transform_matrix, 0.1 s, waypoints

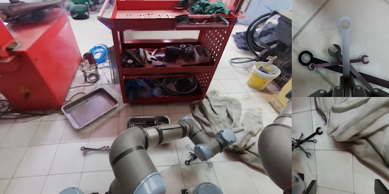R 223 -717 271, 0 38 -93, 0 -93 -38, 88. L 242 -380 48, 11 9 -99, 72 -70 1, 11. Camera -106 -15 959, 69 -3 -73, -3 -100 1
right matrix: 1.000 -0.003 0.002 0.223 -0.004 -0.925 0.379 -0.717 0.001 -0.379 -0.925 0.271; gripper: 0.088
left matrix: 0.690 0.716 0.107 0.242 0.710 -0.698 0.095 -0.380 0.142 0.010 -0.990 0.048; gripper: 0.011

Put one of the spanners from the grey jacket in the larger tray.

right matrix: 1.000 -0.005 -0.007 0.223 -0.002 -0.929 0.370 -0.718 -0.009 -0.370 -0.929 0.271
left matrix: 0.687 0.718 0.110 0.243 0.712 -0.696 0.092 -0.360 0.143 0.015 -0.990 0.118; gripper: 0.000
